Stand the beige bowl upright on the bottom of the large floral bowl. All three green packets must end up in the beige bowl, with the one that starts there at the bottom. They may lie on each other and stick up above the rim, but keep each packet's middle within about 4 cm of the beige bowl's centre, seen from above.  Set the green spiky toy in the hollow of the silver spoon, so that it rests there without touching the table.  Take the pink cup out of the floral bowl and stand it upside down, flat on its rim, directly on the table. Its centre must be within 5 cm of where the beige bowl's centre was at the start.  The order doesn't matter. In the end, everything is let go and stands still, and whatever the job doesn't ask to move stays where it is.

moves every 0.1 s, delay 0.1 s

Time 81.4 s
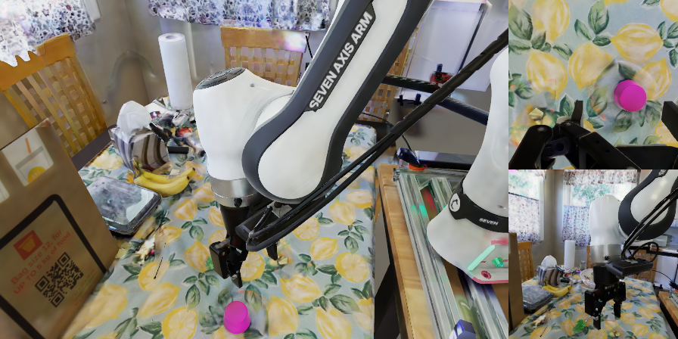C541 R498628330509599488428498431079e570479349

R518477509514495511500
R512485508509498507500
R507490507505500505500
R503493505503500503500
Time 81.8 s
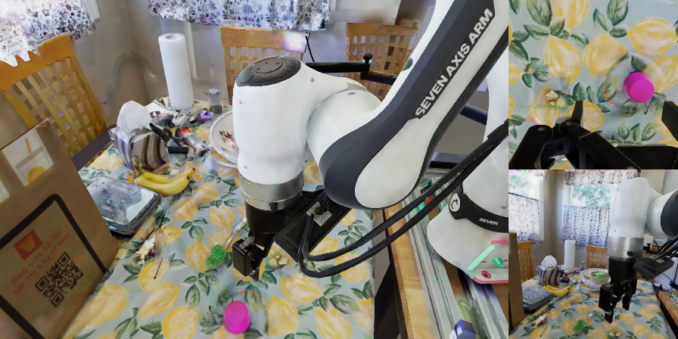C541 R502624331502600498431500428079e581476347

R501494504502500503500
R500495504502500502500
R501495504502500502500
R501495503
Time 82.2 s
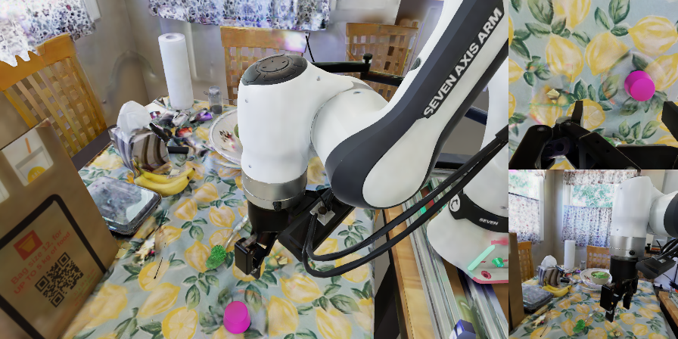C541 R502624331501600499431500427079e582475347

R501496503
R501497502
hold
hold
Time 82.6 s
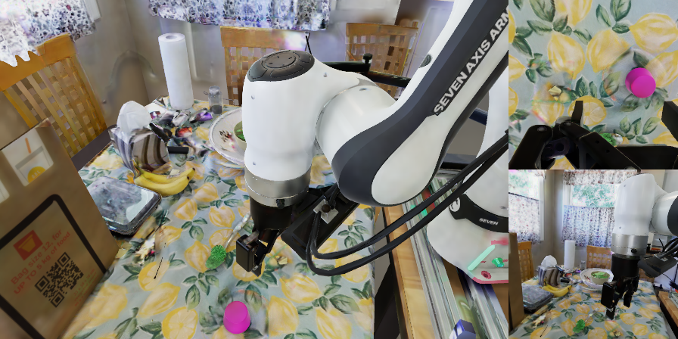C541 R503622332500600500431500428079e584475347

hold
hold
hold
hold
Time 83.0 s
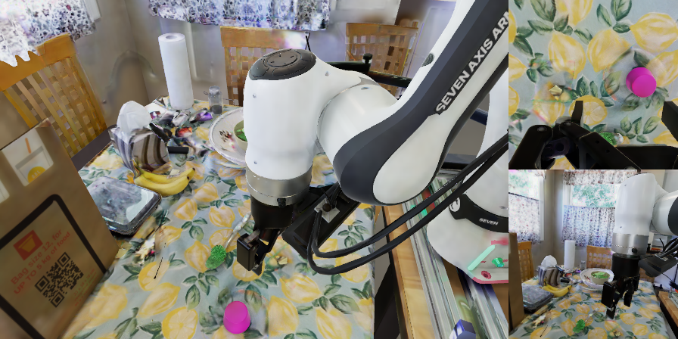C541 R503622332500600500431500428079e584475347

hold
hold
hold
hold
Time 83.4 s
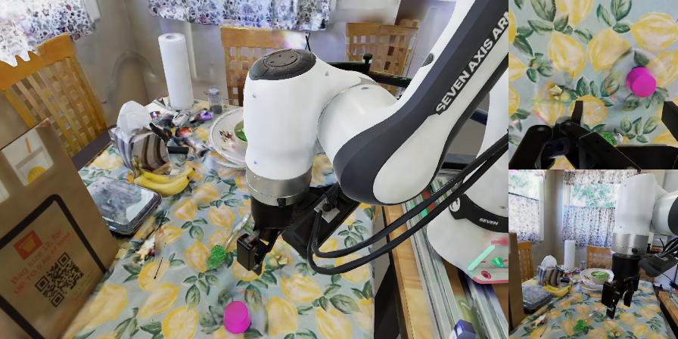C541 R503622332500600500431500428079e584475347

hold
hold
hold
hold
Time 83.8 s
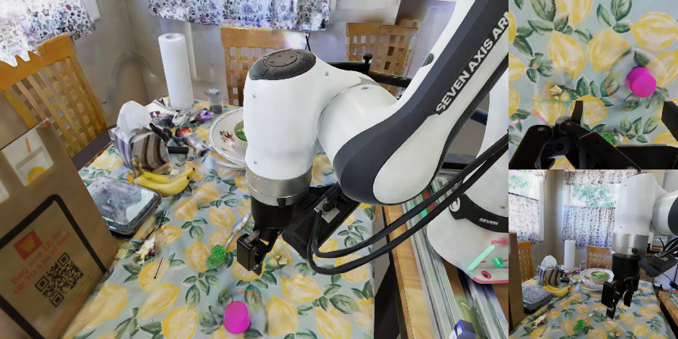C541 R503622332500600500431500428079e584475347

hold
hold
hold
hold
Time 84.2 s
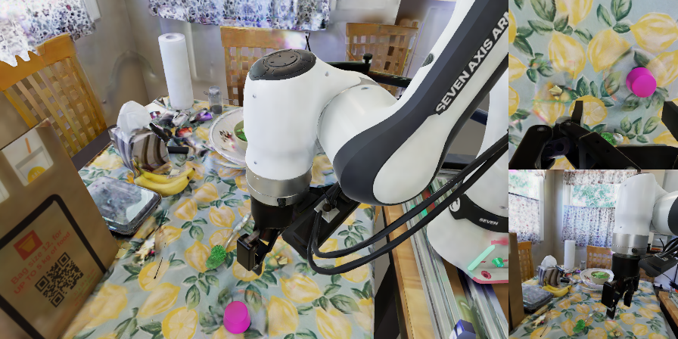C541 R503622332500600500431500428079e584475347

done
